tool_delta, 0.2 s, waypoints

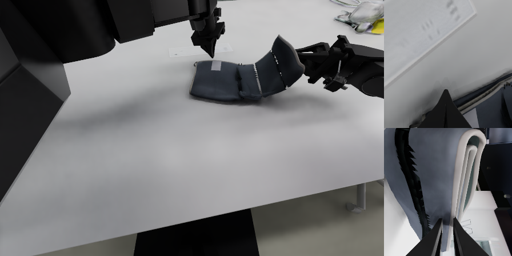R 285 199 347, -95 0 32, 0 -100 -1, 14. L 82 277 491, 35 93 7, 84 -29 -46, 0. Base. Camera 306, 0 87 49, 100 0 0

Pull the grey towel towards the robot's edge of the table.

R496497490503497499486 L498499501500500500500
